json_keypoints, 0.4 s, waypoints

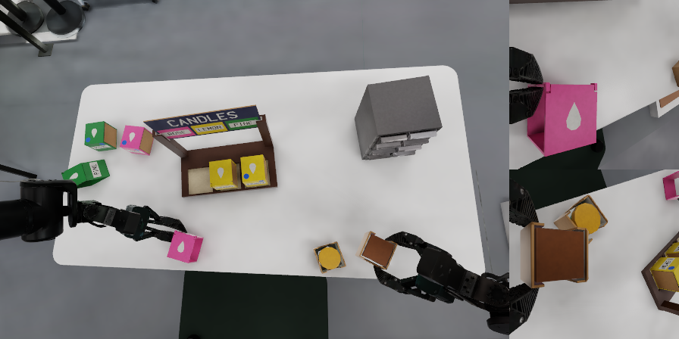R 296 -381 90, 26 57 -77, 90 -43 -1, 62. L 327 134 20, -15 -64 -75, -98 21 1, 3. Camera 305 -201 861, 24 16 -96, 4 -99 -15
{"right": {"points": [264.3, -450.1, 183.4, 258.8, -363.4, 91.0, 332.8, -398.8, 89.8]}, "left": {"points": [345.0, 211.6, 110.0, 316.2, 136.9, 19.9, 338.7, 132.0, 19.7]}}

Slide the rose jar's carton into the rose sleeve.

{"right": {"points": [300.3, -371.5, 225.4, 281.3, -289.8, 131.8, 354.0, -307.7, 131.3]}, "left": {"points": [355.0, 153.9, 110.3, 338.0, 75.4, 20.6, 357.9, 73.8, 20.5]}}
